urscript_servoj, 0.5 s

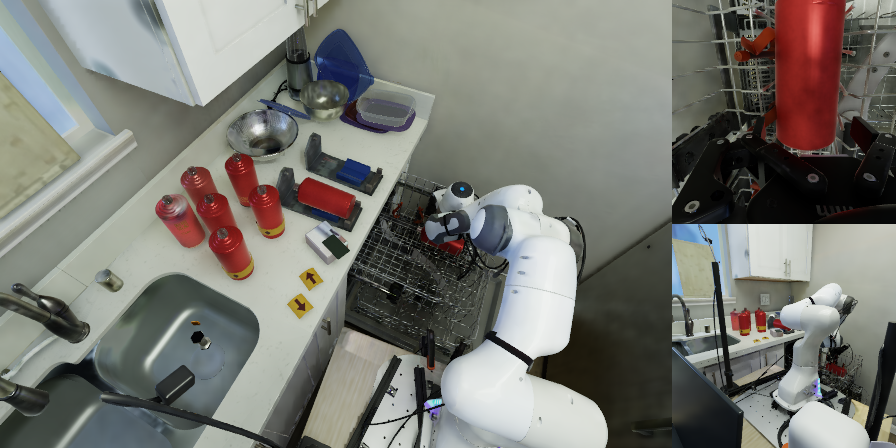R joints 8 67 8 -86 -29 164 -48, 209 -673 -274, 3 -21 -98, 5 98 -20, 88. Camera 249 197 878, 25 -50 -83, -89 -45 0
servoj([0.1476, 1.1697, 0.1482, -1.4950, -0.5008, 2.8573, -0.8443])
rq_move(0)

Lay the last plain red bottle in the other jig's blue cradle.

servoj([0.1578, 1.0449, 0.0885, -1.6917, -0.5455, 2.9968, -0.7914])
